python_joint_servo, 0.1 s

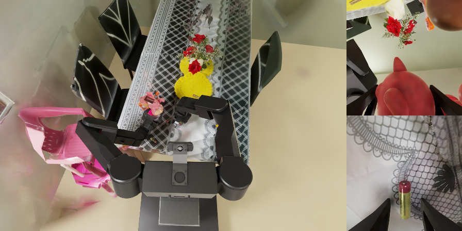R joints -74 1 113 -55 3 61 -2, 472 -13 13, 0 1 -100, 52 85 1, 39. L joints 65 -44 -119 112 -116 -61 -33, 453 139 197, 88 -46 6, 42 84 36, 66. Camera -160 4 1281, 47 3 -88, 3 -100 -2
right.servo_j([-1.292, 0.023, 1.974, -0.967, 0.044, 1.072, -0.031])
right.gripper.move(0.039)
left.servo_j([1.128, -0.764, -2.083, 1.955, -2.018, -1.056, -0.574])
left.gripper.move(0.066)

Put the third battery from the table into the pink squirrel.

right.servo_j([-1.285, 0.015, 1.981, -0.963, 0.051, 1.072, -0.030])
right.gripper.move(0.028)
left.gripper.move(0.025)
